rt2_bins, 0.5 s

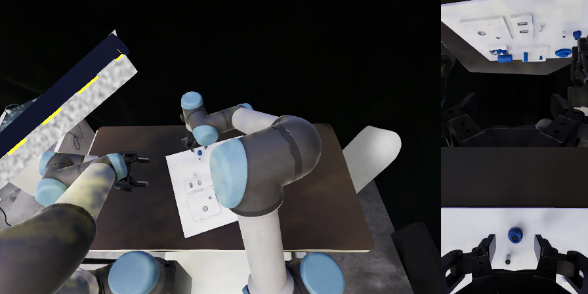R 524 122 56, 0 0 -100, 32 -95 0, 46. L 320 281 201, 14 -90 -42, 99 16 0, 85. Camera -87 9 934, 57 2 -82, 1 -100 -1

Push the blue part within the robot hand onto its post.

0 157 25 125 128 128 128 117 128 128 128 128 128 128 1
